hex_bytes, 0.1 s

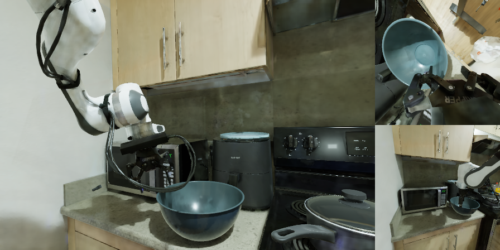R -109 206 623, 24 97 4, -95 24 -18, 87. Camera 366, 0 0 100, 100 3 0

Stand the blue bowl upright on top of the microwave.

7FD80D87880080080005C
